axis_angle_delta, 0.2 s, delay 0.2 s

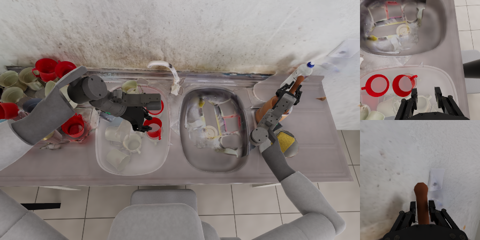R 558 -513 385, 76 -60 25, -65 -75 15, 22. L 392 58 372, -1 -55 -84, -100 -1 2, 32. Camera 135 2 1046, 37 -7 -93, -1 -100 8

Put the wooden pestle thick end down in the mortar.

right position: 0.0 0.0 -4.3; rotation: 0.96 -0.18 -0.21 0.5; gripper: 0.6
left position: 0.0 0.0 0.0; rotation: 0.80 0.59 0.10 0.1; gripper: 3.2
